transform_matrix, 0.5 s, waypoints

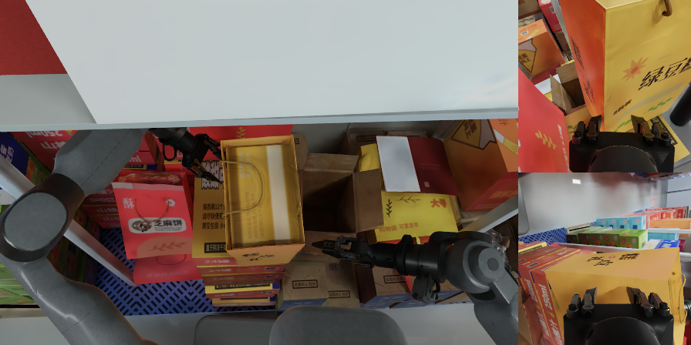R 311 -88 132, 22 80 -56, 3 56 82, 52. L 516 149 64, -16 -62 -77, -93 35 -9, 53. Camera 33 57 1077, 43 0 -90, 4 -100 2
right matrix: -0.975 0.030 0.220 0.311 0.198 0.565 0.801 -0.088 -0.100 0.825 -0.557 0.132; gripper: 0.052
left matrix: -0.330 -0.931 -0.159 0.516 -0.703 0.354 -0.616 0.149 0.630 -0.092 -0.771 0.064; gripper: 0.053

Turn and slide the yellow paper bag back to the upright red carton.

right matrix: -0.975 0.030 0.219 0.311 0.198 0.564 0.802 -0.087 -0.100 0.825 -0.556 0.132
left matrix: -0.214 -0.963 -0.163 0.486 -0.659 0.266 -0.703 0.165 0.721 -0.043 -0.692 0.069; gripper: 0.052
